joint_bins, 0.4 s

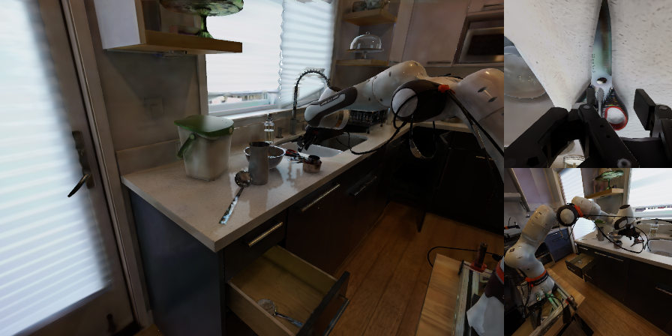R joints -26 48 -3 -69 12 147 -24, 779 -402 60, 46 -16 -87, 22 97 -6, 42. Camera 173 661 417, 62 -69 -36, -74 -67 1

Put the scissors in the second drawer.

128 127 128 127 128 129 128 122
